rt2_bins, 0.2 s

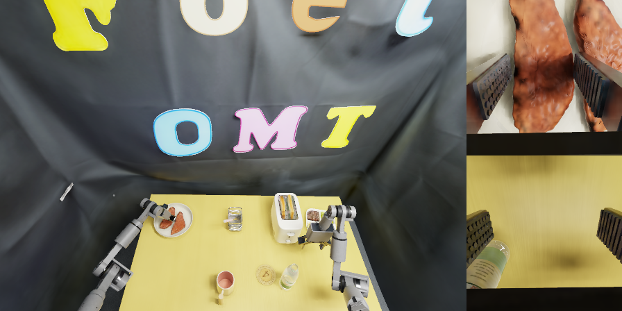R 455 -419 152, 0 -1 -100, -3 -100 1, 81. L 673 320 38, 32 -11 -94, -32 -95 0, 54. Camera -51 -6 1287, 70 -3 -71, -1 -100 3

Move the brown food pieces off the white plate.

0 128 128 128 128 128 128 0 126 129 133 128 128 128 109
